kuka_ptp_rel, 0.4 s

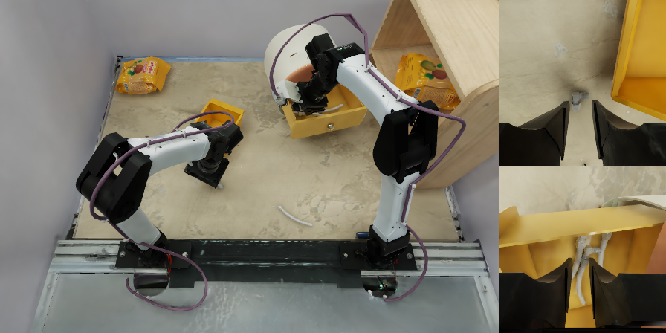R joints 21 115 104 -63 -18 -82, 409 -124 136, 12 38 -92, 95 23 22, 22. L joints -38 94 55 -52 -18 -105, 226 150 36, 18 25 -95, 91 -41 6, 33. Camera -168 31 879, 46 1 -89, 1 -100 -1

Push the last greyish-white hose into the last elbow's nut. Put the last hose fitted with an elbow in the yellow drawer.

R: PTP_REL {A1 0.31, A2 -6.76, A3 2.94, A4 -2.00, A5 0.02, A6 0.85}
R: GRIP(22.2)
L: GRIP(33.2)
